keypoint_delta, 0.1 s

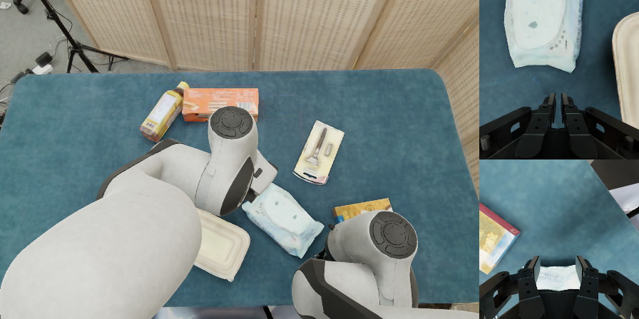R 208 791 80, -4 100 4, -66 0 -76, 46. L -6 774 238, 2 100 -2, -63 0 -78, 8. Camera 867, 0 93 37, 100 0 0

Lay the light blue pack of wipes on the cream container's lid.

R500500500497500497503500504 L519515518507499500502499491
